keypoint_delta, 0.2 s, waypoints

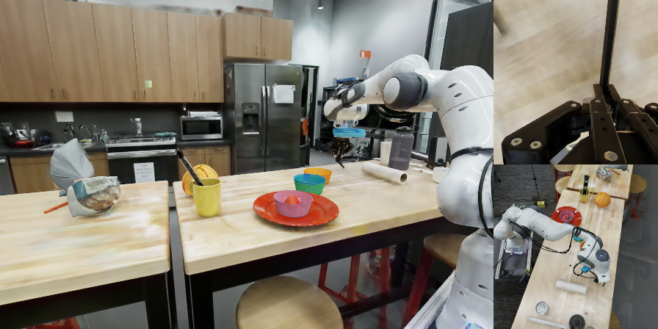R 461 274 1187, 0 99 13, -99 -2 11, 9. Camera 330, 0 24 97, 100 1 0

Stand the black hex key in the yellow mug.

R492439465472498520488495514
